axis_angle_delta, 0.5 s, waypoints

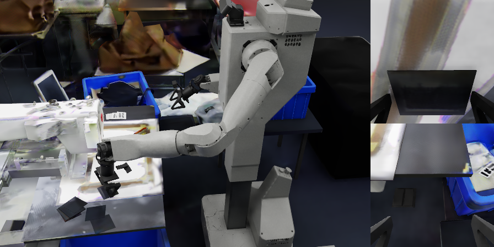R 370 -242 423, 80 1 -61, 1 -100 0, 89. L 698 383 388, 10 5 -99, -42 91 1, 89. Base. Head -8 55. Camera 481 1591 1540, -8 -82 -56, -99 10 0

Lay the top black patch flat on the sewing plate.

right position: 0.0 0.0 0.0; rotation: 0.34 -0.80 0.49 0.1
left position: -0.1 0.0 -0.5; rotation: 0.67 0.52 0.53 1.0; gripper: 9.0
base: 0.0 0.0 0.0
head: 0.0 0.2
